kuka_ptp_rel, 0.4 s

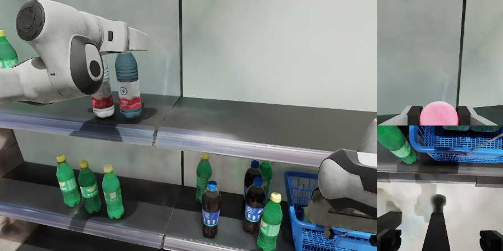R joints 0 -39 -1 -159 -1 119 44, 326 -254 307, -1 0 -100, 1 -100 0, 78. L joints -30 -36 34 -132 4 174 60, 530 345 668, 96 -11 -27, -11 -99 0, 33. Camera -120 15 774, 87 20 -45, 22 -98 0

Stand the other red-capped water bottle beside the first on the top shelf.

L: PTP_REL {A1 0.32, A2 0.48, A3 0.14, A4 -1.39, A5 0.03, A6 1.83, A7 -0.12}
L: GRIP(0.0)
